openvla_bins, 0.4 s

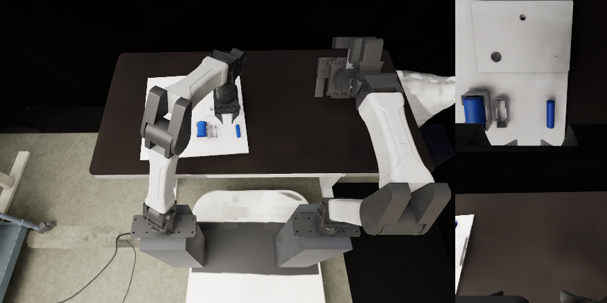R 298 -178 785, 0 -37 93, 100 0 0, 72. L -1 -103 918, 2 33 94, 100 -6 1, 29. Camera 848, -2 -47 -88

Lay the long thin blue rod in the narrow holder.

128 128 128 128 128 128 250 141 133 136 128 128 129 101
